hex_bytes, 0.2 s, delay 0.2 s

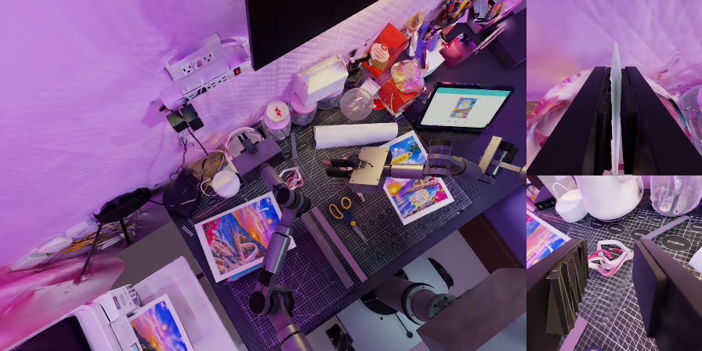R 211 973 212, -79 59 17, 42 32 85, 30. L -75 981 309, -42 57 71, 84 -5 53, 5. Camera 1151, -1 98 19, 100 1 0

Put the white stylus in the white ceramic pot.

8008008008008008009667F780980580080080093B
